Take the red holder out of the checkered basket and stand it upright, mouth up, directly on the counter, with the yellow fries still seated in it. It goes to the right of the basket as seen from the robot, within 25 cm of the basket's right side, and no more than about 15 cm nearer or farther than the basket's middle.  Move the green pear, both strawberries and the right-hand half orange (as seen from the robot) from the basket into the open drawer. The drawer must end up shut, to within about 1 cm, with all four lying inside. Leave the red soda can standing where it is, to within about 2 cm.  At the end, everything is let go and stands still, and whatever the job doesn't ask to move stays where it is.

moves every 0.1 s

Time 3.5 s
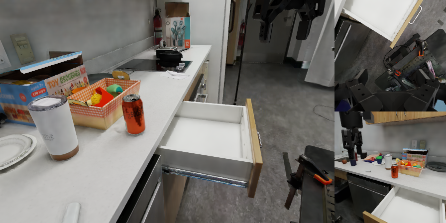C528 R560519356501600495597500524085

R486504506501495499500
R472508511503490499500
R452514519505483498500
R443517522506480498500
R434519525506476497500
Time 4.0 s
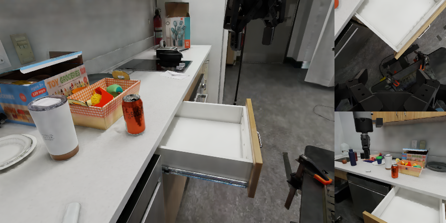C528 R543523363504600502590496543085

R433520526506476497500
R432520526506475497500
R432521527507476497500
R432521526507475497500
R432521526507476497500
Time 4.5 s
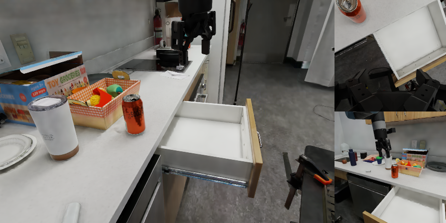C528 R513532376505599515567486573085

R432521526506476497500
R431521526506476497500
R431521527506475497500
R431522526507475496500
R432522526507475496500
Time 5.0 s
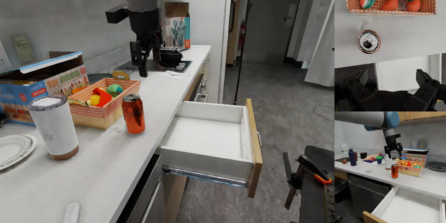C528 R483540389502597526535475590085

R432522525507476497500
R432522526506476497500
R431522526506476497500
R432522525506476496500
R434522524506476497500
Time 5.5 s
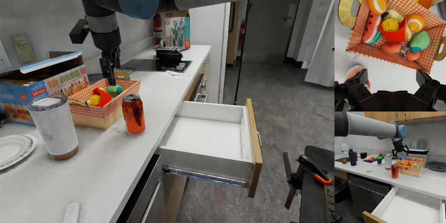C528 R453548402494593535498465594085

R445519520506480497500
R454517517505483498500
R475511508502491498500
R488508503500496499500
R500504498
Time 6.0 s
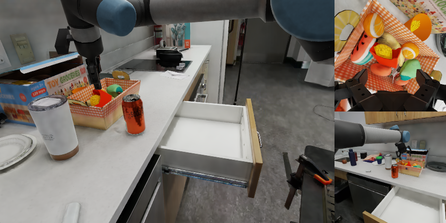C528 R438552408490592538481460590085

R500504499
R500504499
R500503499
R500503499
R500502499
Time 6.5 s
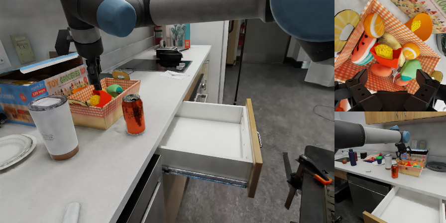C528 R438553408490592538481461590085

hold
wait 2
R499514502503493495500
R498527504507487490500
R498534506507485489500
R498530507505490492500
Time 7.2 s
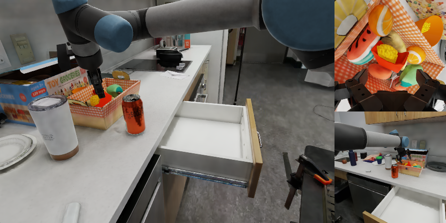C528 R438562409494590543465458584085

R498526509502495496500
R498525512
R499522511
R500520511
R501516509
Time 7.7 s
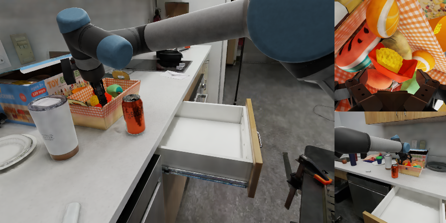C528 R437571413494590544461458582085

R501515509
R501514509
R500514509
R501509507
R501505504
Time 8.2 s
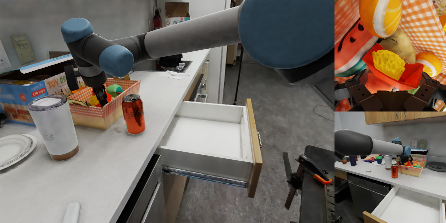C528 R436576415495590544461458582085

R501501503500500500460
R501500503500500500460
R501500502500500500460
R501500502500501500460
R500499501500500500460
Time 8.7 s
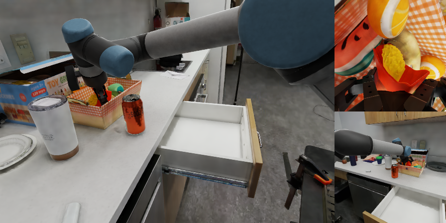C528 R437577416495590543461458582045

R500499501500500500460
R500500500500500500460
R500500500500501500460
R500500500500500500460
hold
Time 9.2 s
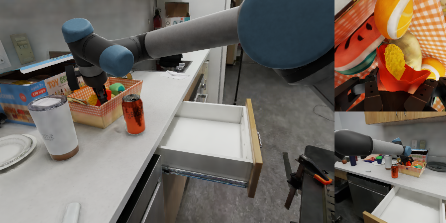C528 R437577416495590543461458582041

hold
hold
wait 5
R501490497
R501480493
R501472491
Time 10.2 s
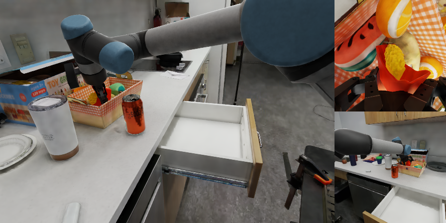C528 R437574415495590543461459582041

R500470490
R500467492500501502490
R500463492500501504490
R500452493498502508490
R500444492497503511490
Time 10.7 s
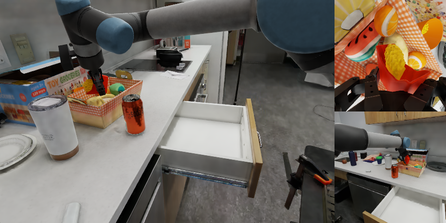C528 R437559412491590542465458583041

R504440499496504513490
R507443507496504513490
R513455520495505517490
R516468527494506521490
R522481538493508525490
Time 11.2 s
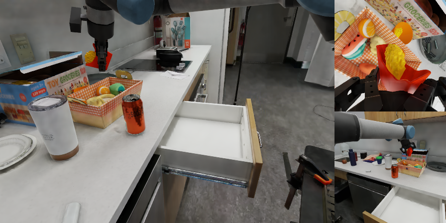C528 R442540418471588537483457589041

R525486545492508526490
R528492551492508527490
R529494553492508527490
R530496553492508526490
R530495554491508526490
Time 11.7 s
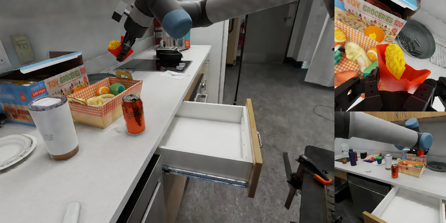C528 R454538440441574533510467594041

R530495554492507526490
R530495554492508526490
R530500552492508526490
R529504551491508526490
R524514544492507524490
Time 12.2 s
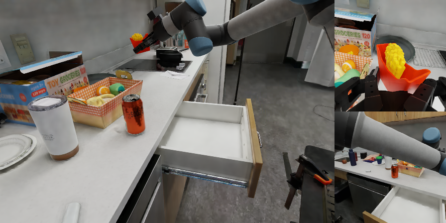C528 R468536464419548534532486594040

R520522537492506521490
R513538524495504512490
R510549516497501505490
R504558505
R502559501
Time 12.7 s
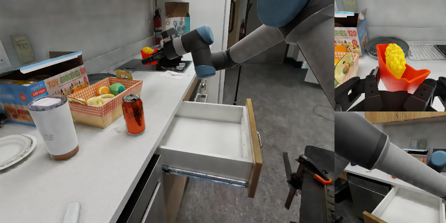C528 R473554472414537535537496593040

R499559497
R499559497
R498555496
R498551496
R498532497
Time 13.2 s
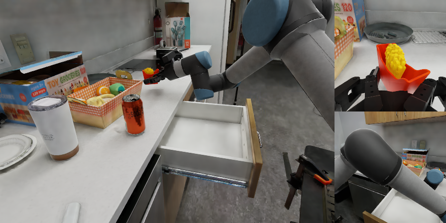C528 R473576472414537535537496593040

R499516497
R499504498
R499503498
R499502498
R499502498
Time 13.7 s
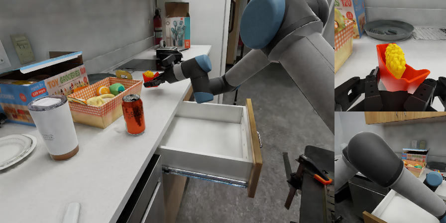C528 R473578471414538535537496593040

hold
hold
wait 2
R500507500
R500512500501500501490
R500514500
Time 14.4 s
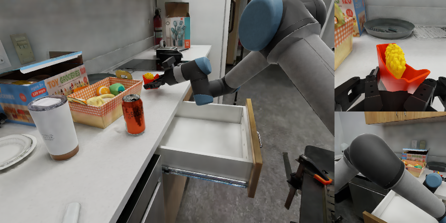C528 R473581471414537535537496593040

R500511500
R500508500
R500507500
R500504501
hold
